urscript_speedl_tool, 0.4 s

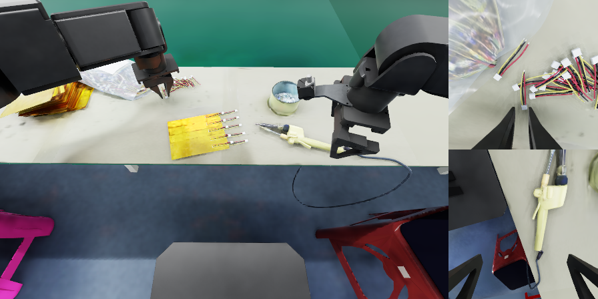R 221 320 225, 0 100 0, 28 0 96, 99. L -169 406 419, -1 100 1, 91 0 42, 15. Base. Camera 426, 0 86 50, 100 0 0

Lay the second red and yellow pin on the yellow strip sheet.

speedl(in_tool([0.000, 0.000, 0.000, 0.00, 0.00, 0.00]), a=5) # right
rq_move(1) # right
speedl(in_tool([0.002, 0.005, 0.017, 0.01, -0.02, -0.01]), a=5) # left
rq_move(217) # left
set_base([0.000, 0.000, 0.000])
